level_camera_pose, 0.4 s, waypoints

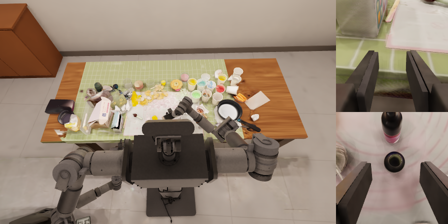R -1 1178 595, -18 92 34, 88 0 47, 36. L -348 1229 430, -7 37 93, 100 -3 9, 21. Camera 1255, -1 88 47, 100 2 0
R500795399482592534588500547036 L413807357493537593600497509021

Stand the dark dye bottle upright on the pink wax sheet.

R500793399482592534588500547036 L412807356499537593600498502021
